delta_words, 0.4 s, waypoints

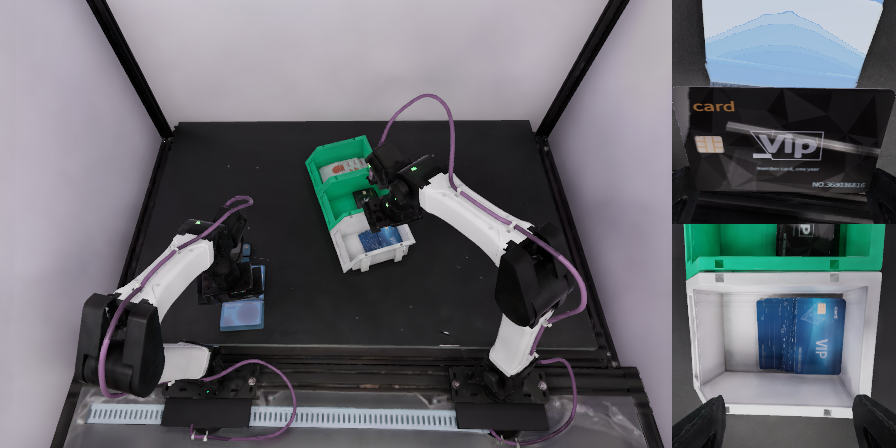R 95 817 497, -14 96 25, 94 5 33, 64. L -243 893 346, 3 100 -7, 99 -1 17, 84. Camera 970, -2 86 51, 100 2 0

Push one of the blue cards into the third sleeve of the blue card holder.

R right 8 down 14 near 6 tipnear 4 cw 2 tipright 5 close 1 L left 4 down 18 near 8 tipnear 2 tipleft 1 close 3
